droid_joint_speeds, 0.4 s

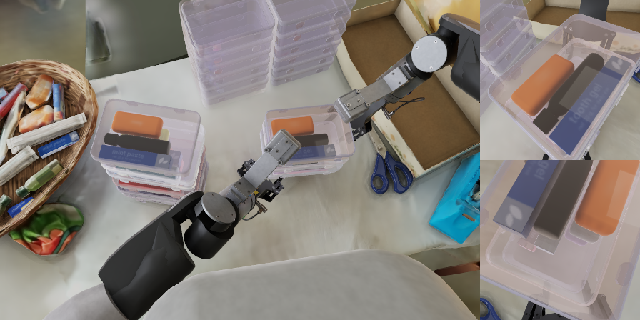R joints 66 54 -94 -69 21 -18 62, 419 -235 83, -8 50 -86, 94 32 10, 41. L joints -15 25 61 -109 -29 51 13, 350 -72 84, 46 -49 -74, -80 -59 -11, 45. Camera 105 34 897, 33 -6 -94, -19 -98 0

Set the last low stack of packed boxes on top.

[0.28, 0.20, 0.10, -0.39, 0.10, 0.32, 0.27, 0.48, -0.06, -0.01, -0.26, -0.44, -0.22, 0.54, 0.06, 0.50]
